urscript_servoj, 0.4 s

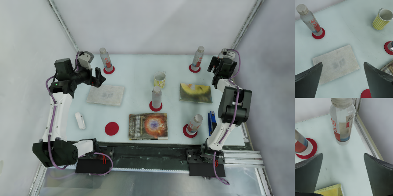R joints -12 109 68 20 9 4, 528 -436 142, 88 -33 -35, -36 -93 0, 87. L joints 8 68 70 -35 30 18, 342 282 287, 79 -40 -46, -45 -89 0, 87. Camera -175 -24 950, 50 5 -86, 4 -100 -3
servoj([-0.2071, 1.8983, 1.1878, 0.3410, 0.1568, 0.0627]) # right
rq_move(1) # right
servoj([0.1336, 1.1909, 1.2219, -0.6034, 0.5239, 0.3174]) # left
rq_move(1) # left

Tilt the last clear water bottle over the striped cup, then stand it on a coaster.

servoj([-0.2099, 1.8946, 1.1881, 0.3400, 0.1554, 0.0608]) # right
servoj([0.1515, 1.2205, 1.2594, -0.6311, 0.5484, 0.3471]) # left
rq_move(0) # left
